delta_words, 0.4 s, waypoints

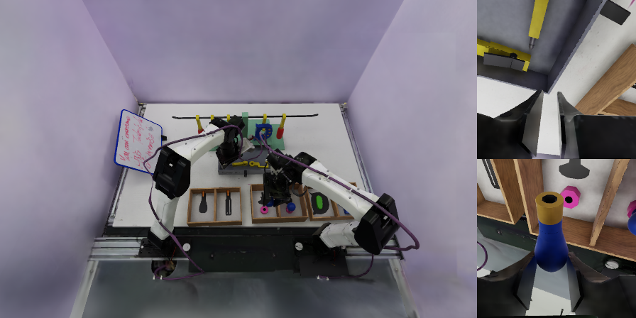R 109 819 302, -31 95 -1, 95 31 2, 35. L -73 873 496, 11 99 1, 41 -4 -91, 18. Camera 950, -1 86 52, 100 1 0

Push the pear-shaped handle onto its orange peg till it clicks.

R right 0 tipaway 0 close 35 L left 35 near 20 tipnear 7 ccw 20 tipright 9 close 7
